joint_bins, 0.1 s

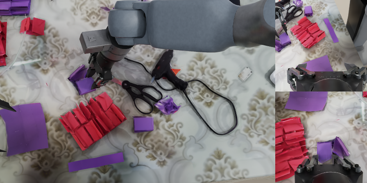R joints 31 78 -90 76 57 -21 -38, 463 116 24, -10 41 -91, 97 24 0, 34. L joints -71 -4 115 -104 -28 -3 75, 315 309 126, -11 -49 -86, -98 22 0, 99. Camera 107 19 925, 33 -4 -94, -11 -99 0

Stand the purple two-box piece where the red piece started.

128 128 128 128 128 128 128 79 128 128 128 128 128 128 128 247
